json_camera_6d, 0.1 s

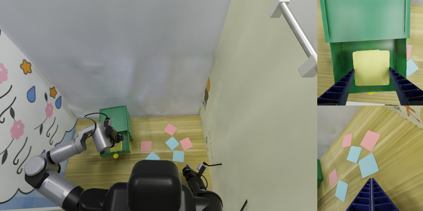R 185 387 1112, -6 -33 94, 77 59 25, 4. L -273 215 1060, -2 22 98, 99 -14 5, 74. Camera 1266, -2 -48 -88
{"right": {"position": [0.185, 0.387, 1.112], "rotation": [0.638, -0.740, -0.214, 0.768, 0.589, 0.253], "gripper": 0.004}, "left": {"position": [-0.273, 0.215, 1.060], "rotation": [-0.152, -0.965, 0.214, 0.988, -0.144, 0.052], "gripper": 0.074}}

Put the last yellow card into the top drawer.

{"right": {"position": [0.185, 0.387, 1.112], "rotation": [0.637, -0.740, -0.213, 0.768, 0.589, 0.251], "gripper": 0.003}, "left": {"position": [-0.278, 0.240, 1.099], "rotation": [-0.175, -0.958, 0.228, 0.984, -0.165, 0.064], "gripper": 0.064}}
